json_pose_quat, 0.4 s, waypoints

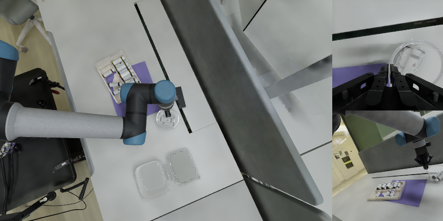R 735 -191 99, 0 0 -100, -18 -98 0, 4. Camera 677 -336 887, 6 16 -99, 92 -39 0
{"arm": {"position": [0.735, -0.191, 0.099], "rotation": [0.001, -0.996, 0.088, -0.001], "gripper": 0.004}}

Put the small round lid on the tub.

{"arm": {"position": [0.735, -0.191, 0.098], "gripper": 0.020}}
